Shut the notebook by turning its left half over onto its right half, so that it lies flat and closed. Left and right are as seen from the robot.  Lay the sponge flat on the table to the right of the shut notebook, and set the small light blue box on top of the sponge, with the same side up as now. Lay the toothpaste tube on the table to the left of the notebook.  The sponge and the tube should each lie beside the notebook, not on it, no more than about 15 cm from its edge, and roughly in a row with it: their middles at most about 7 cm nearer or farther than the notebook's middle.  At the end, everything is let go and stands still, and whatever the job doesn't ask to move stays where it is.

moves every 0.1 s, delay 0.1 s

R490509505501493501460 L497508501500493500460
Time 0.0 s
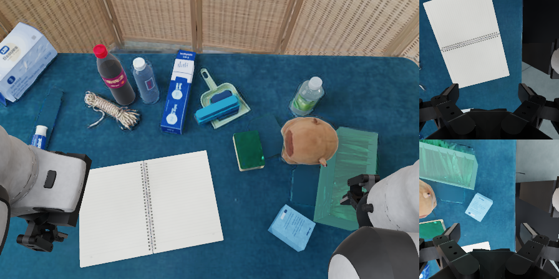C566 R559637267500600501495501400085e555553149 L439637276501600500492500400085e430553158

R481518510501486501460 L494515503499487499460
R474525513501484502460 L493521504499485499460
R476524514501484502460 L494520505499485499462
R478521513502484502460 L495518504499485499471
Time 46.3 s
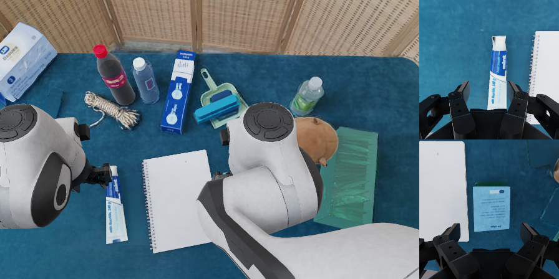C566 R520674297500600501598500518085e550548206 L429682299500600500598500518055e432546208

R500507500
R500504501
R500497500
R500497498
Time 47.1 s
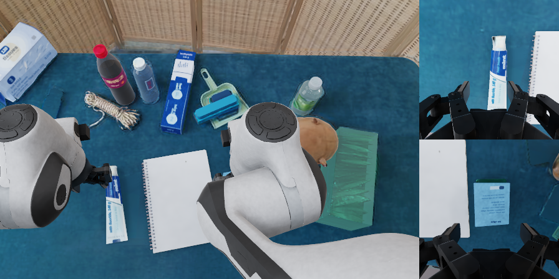C566 R520676297500600500598500518085e550547204 L429682299500600500598500518055e432546208

hold
hold
hold
hold
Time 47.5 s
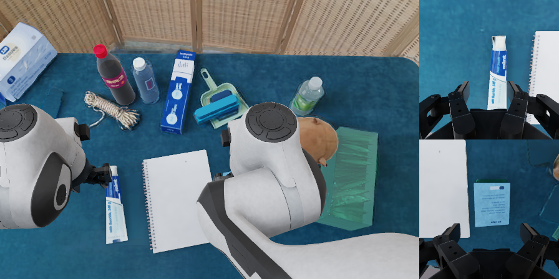C566 R520676297500600500598500518085e550547204 L429682299500600500598500518055e432546208

hold
hold
hold
hold
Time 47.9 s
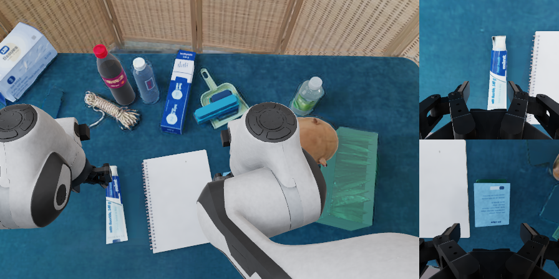C566 R520676297500600500598500518085e550547204 L429682299500600500598500518055e432546208

hold
hold
hold
hold
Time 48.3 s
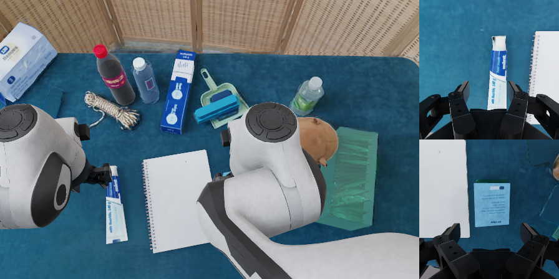C566 R520676297500600500598500518085e550547204 L429682299500600500598500518055e432546208

done
